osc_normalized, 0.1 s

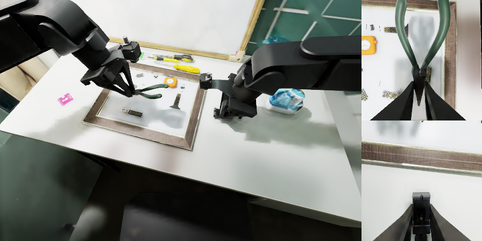R 453 -94 21, 5 26 -96, 99 -17 0, 23. L 480 153 79, -13 -43 -89, -97 25 2, 15. Base. Camera 216 25 393, 49 0 -87, -1 -100 0

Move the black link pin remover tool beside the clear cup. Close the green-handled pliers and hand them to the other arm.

[0.001, -0.002, -0.005, 0.000, 0.000, 0.000, 1.00, -0.002, -0.018, 0.003, -0.004, -0.001, -0.012, 1.00, 0.000, 0.000, 0.000]
